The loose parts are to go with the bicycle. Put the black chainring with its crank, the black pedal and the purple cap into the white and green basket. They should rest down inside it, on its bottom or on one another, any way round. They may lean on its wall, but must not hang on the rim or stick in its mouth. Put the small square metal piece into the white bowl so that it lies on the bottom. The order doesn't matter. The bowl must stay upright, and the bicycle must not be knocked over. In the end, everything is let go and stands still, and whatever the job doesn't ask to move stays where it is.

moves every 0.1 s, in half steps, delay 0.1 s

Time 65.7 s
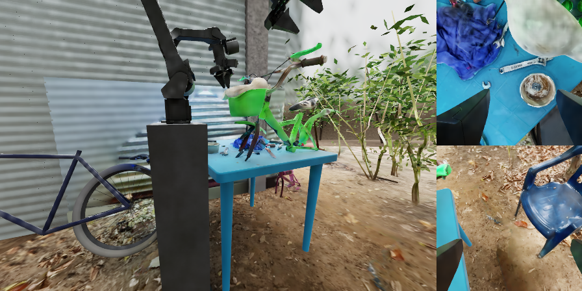C511 R562438362575566507508501400086 L513461460524597505455516412054

L492518521
L494518522501496504507
L494520522503496506507
L494520522503496506500
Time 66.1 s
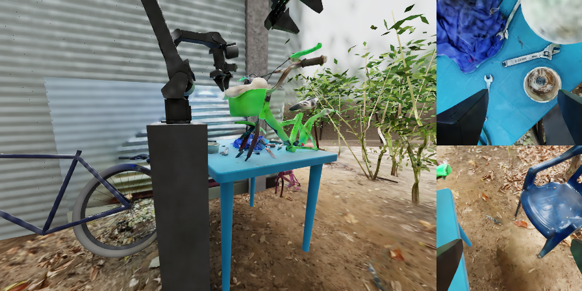C511 R562438362575566507508501400086 L511465464521597507457516411059

L494520522503496506500
L494518522501496504500
L494520522501496504500
L494520522503496506500
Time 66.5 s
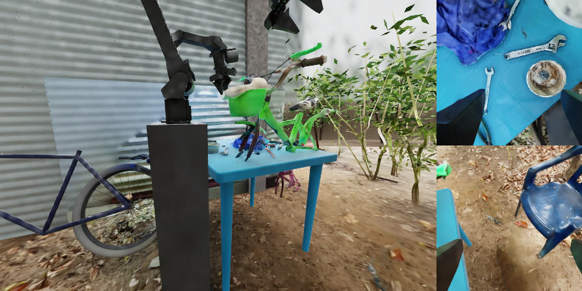C511 R562438362575566507508501400086 L510469468517598509459515410062

L494518520503498506500
L492518521501498507507
L494520522500496506507
L494520522500496506500
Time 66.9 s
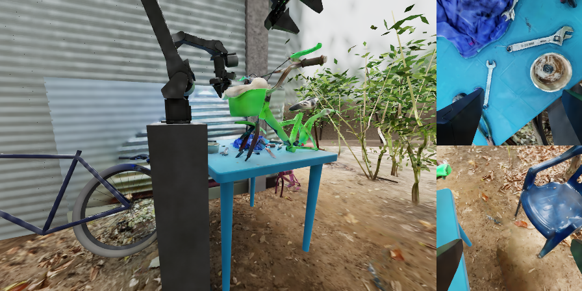C511 R562438362575566507508501400086 L508472472513599510460515409067

L494520522500496506500
L492518524503496506500
L492520524503496506500
L494520522501496507500
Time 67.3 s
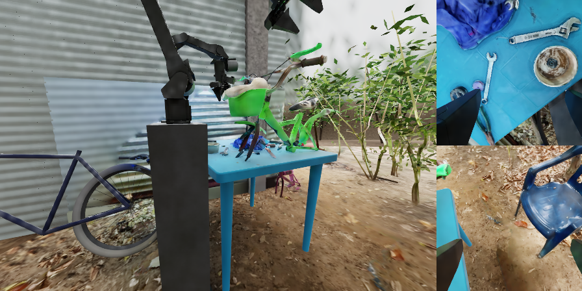C511 R562438362575566507508501400086 L507476477509599511462514408069

L494518520500496506500
L494516522500496506506
L492516524500496506507
L493518525501496507505
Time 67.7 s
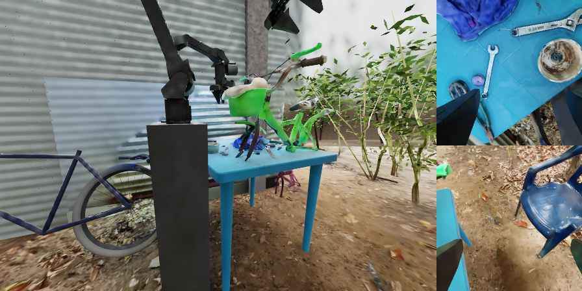C511 R562438362575566507508501400086 L505479481505599511464512407073

L493518525501494507500
L495518524500494506500
L493516525500496506500
L493518525500496506500
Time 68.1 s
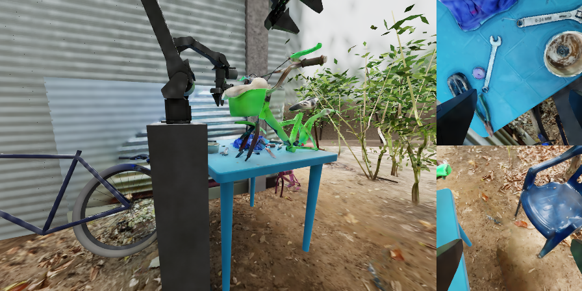C511 R562438362575566507508501400086 L504483485500599511467510406076

L494516522500496506500
L495514524500496506507
L496514525500496506507
L498514527500496506500
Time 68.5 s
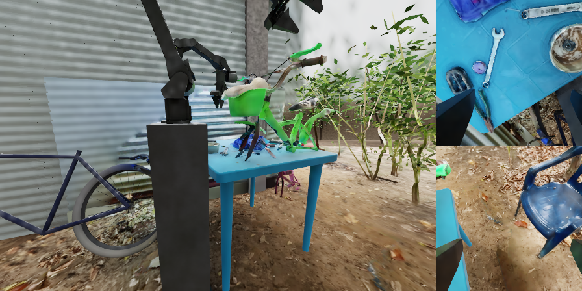C511 R562438362575566507508501400086 L503486490495599510470508405084

L495516527500494506500
L495516527500494506500
L496514528501494507500
L496514528500496506500
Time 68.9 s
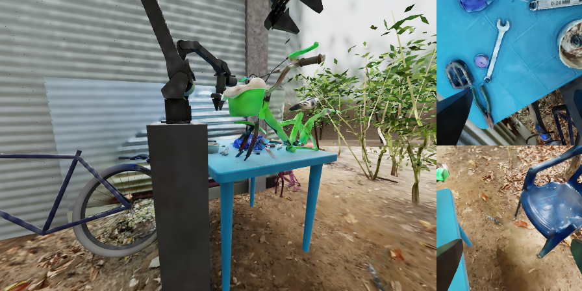C511 R562438362575566507508501400086 L502489495491599510473507404083

L496512525500496506500
L496512525500496506500
L499512525500496506500
L498512527500496506500
